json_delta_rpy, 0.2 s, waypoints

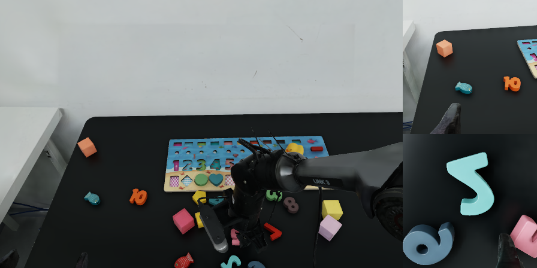R 295 -19 21, -3 6 -100, 92 40 -1, 37. L 184 285 212, 94 -7 -33, -8 -100 -4, 100. Camera 26 40 642, 68 2 -73, -3 -100 -5

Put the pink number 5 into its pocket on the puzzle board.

{"right": {"position": {"x": 3.0, "y": 2.5, "z": 30.9}, "rotation": {"roll": -0.3, "pitch": 0.1, "yaw": -0.7}, "grip": 0.00}}
